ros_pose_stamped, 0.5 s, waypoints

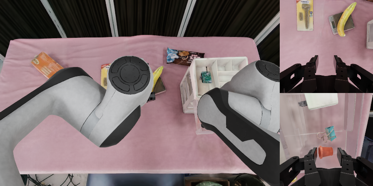R 400 -281 168, -10 14 -98, -99 3 10, 43. L 440 -13 263, 21 1 -98, 4 -100 -1, 34. Camera 234 -35 849, 37 0 -93, 0 -100 0
right_pose: {position: {x: 0.3996, y: -0.2806, z: 0.1678}, orientation: {x: -0.691, y: 0.718, z: 0.086, w: 0.014}}
right_gripper: {position: 0.0430}
left_pose: {position: {x: 0.4400, y: -0.0134, z: 0.2631}, orientation: {x: -0.994, y: -0.021, z: -0.104, w: 0.005}}
left_gripper: {position: 0.0337}

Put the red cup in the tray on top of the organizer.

right_pose: {position: {x: 0.4010, y: -0.2787, z: 0.1629}, orientation: {x: -0.693, y: 0.717, z: 0.078, w: 0.018}}
right_gripper: {position: 0.0001}
left_pose: {position: {x: 0.4401, y: -0.0136, z: 0.2632}, orientation: {x: -0.994, y: -0.020, z: -0.105, w: 0.005}}
